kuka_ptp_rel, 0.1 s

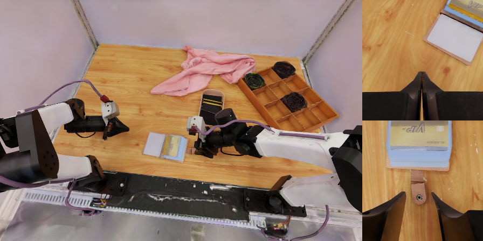R joints 47 80 29 3 -29 -28, 159 -33 48, 5 76 -64, 100 -7 -1, 36. L joints 24 73 28 -44 64 90, 201 243 70, 36 -82 -44, -92 -40 0, 0. Camera -116 -3 714, 50 5 -86, 11 -99 0

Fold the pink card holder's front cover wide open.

R: PTP_REL {A1 1.24, A2 1.04, A3 1.44, A4 -1.02, A5 2.79, A6 4.20}
R: GRIP(42.5)
L: PTP_REL {A1 -0.60, A2 -0.28, A3 -0.57, A4 0.99, A5 0.31, A6 -0.77}
